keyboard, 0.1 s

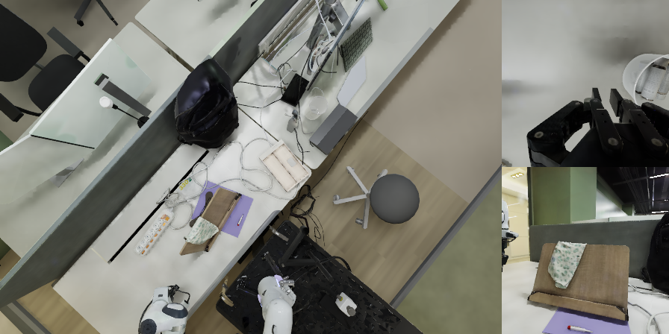R -439 1185 -612, -9 99 -8, -66 -12 -74, 22. Camera 1295, 0 100 7, 100 0 0

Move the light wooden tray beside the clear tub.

> d12 r1 w9
